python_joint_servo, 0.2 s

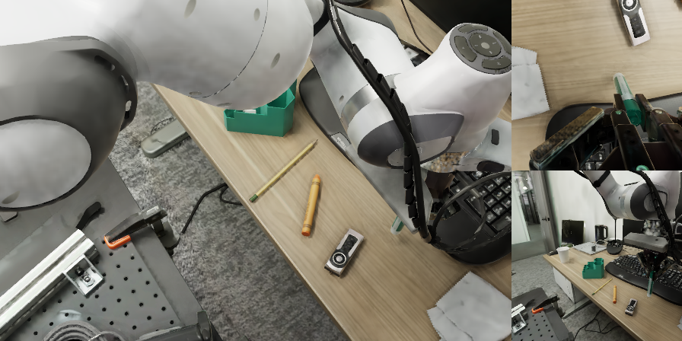R joints 4 37 -12 -99 10 137 -15, 669 -85 122, 2 1 -100, -2 100 1, 18. Camera 265 -309 886, 27 44 -86, 85 -52 0
arm.servo_j([0.061, 0.644, -0.216, -1.735, 0.182, 2.389, -0.266])
arm.gripper.move(0.018)

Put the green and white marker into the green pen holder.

arm.servo_j([0.150, 0.521, -0.239, -1.777, 0.137, 2.292, -0.167])
arm.gripper.move(0.000)
